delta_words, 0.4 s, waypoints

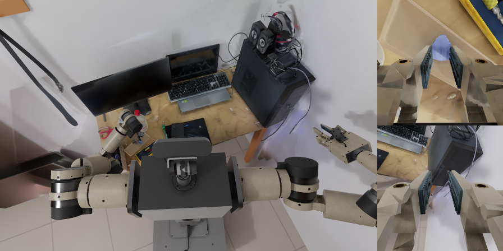R 482 727 384, -7 62 78, 87 -35 35, 21. L -326 1212 567, 0 100 0, -12 0 -99, 21. Camera 1236, -1 87 49, 100 2 0

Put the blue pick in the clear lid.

R close 1 L left 1 down 4 tipaway 0 open 15
